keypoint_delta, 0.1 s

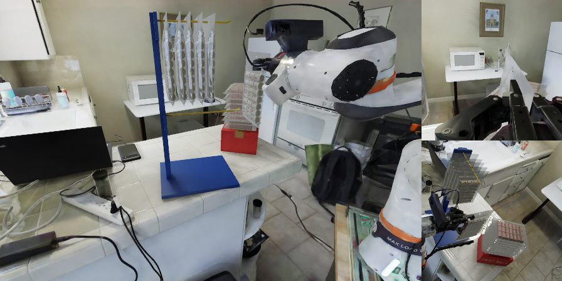R 158 46 674, -23 -2 97, 97 -1 23, 5. Camera 466, 0 42 91, 100 0 0

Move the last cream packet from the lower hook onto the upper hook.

R485419501502504501492505499
